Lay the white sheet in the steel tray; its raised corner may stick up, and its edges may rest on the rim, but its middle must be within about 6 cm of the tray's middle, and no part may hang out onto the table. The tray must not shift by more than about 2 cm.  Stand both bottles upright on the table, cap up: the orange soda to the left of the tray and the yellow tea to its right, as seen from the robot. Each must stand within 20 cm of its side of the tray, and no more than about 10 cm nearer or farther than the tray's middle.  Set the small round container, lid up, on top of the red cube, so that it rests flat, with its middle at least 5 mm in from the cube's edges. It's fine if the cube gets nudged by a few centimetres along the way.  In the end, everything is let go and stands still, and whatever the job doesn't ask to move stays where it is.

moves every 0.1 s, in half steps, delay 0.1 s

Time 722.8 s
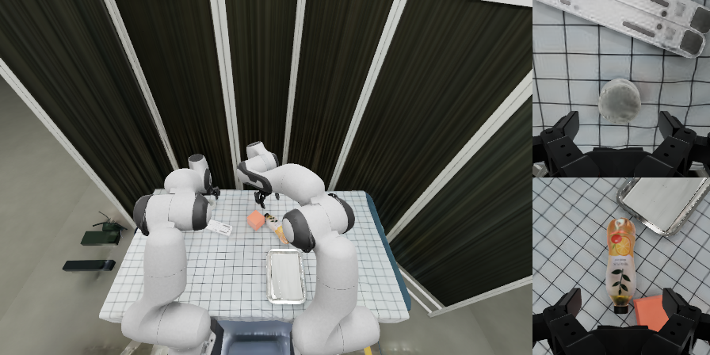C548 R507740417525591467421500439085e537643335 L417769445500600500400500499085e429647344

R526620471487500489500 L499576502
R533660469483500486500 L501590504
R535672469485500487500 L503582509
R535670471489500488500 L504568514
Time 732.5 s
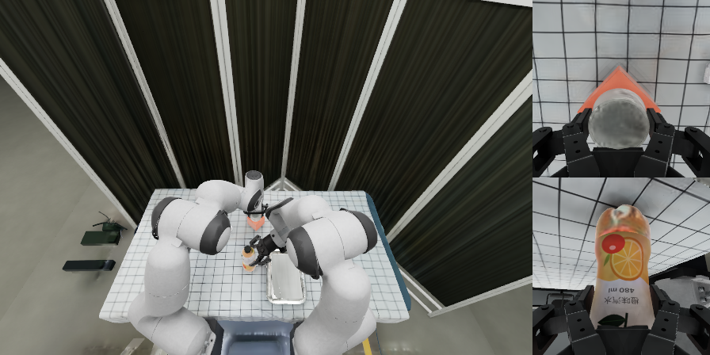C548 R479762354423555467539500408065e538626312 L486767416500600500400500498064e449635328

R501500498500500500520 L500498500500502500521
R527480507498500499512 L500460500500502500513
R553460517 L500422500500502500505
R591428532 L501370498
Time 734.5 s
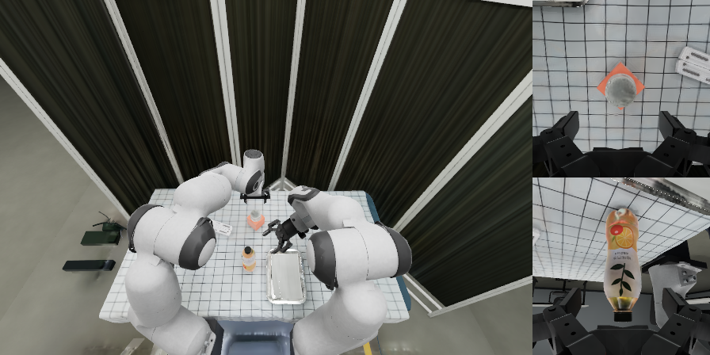C548 R500743363423554467539500408085e549621301 L487736415500600500400500499085e442626315

hold
hold
hold
hold
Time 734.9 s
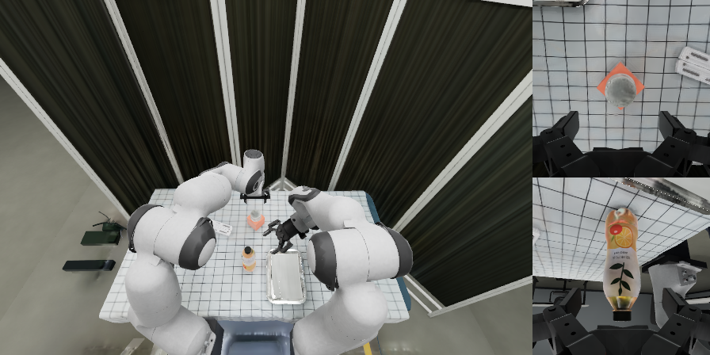C548 R500743363423554467539500408085e549621301 L487736415500600500400500499085e442626315

hold
hold
hold
hold
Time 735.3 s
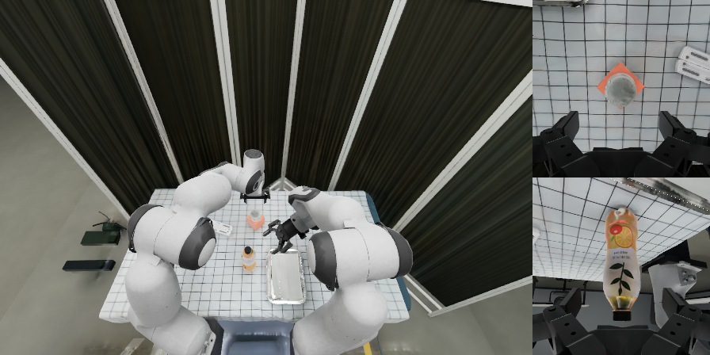C548 R500743363423554467539500408085e549621301 L487735416500600500400500499085e442626315

hold
hold
hold
hold
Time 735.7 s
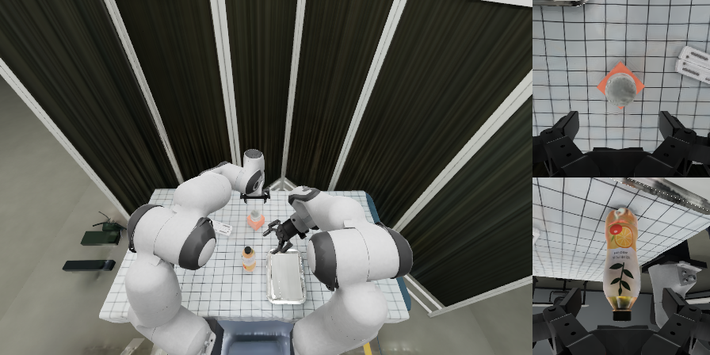C548 R500743363423554467539500408085e549621301 L487735416500600500400500499085e442626315

done
